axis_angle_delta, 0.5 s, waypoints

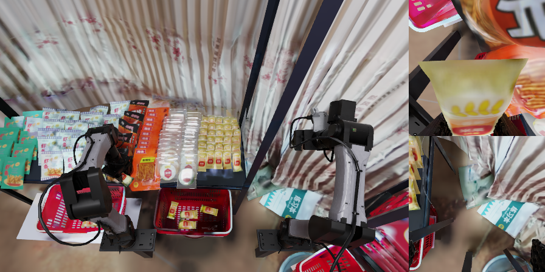R 273 -349 752, 46 1 -89, 1 -100 -1, 94. L 223 349 550, -19 -7 -98, 89 -44 -14, 33. Camera -154 32 1415, 56 -2 -83, 0 -100 2

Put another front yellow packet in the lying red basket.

right position: 0.0 0.0 0.0; gripper: 9.4
left position: -8.3 10.6 -11.5; rotation: -0.25 0.09 0.96 27.7; gripper: 2.9
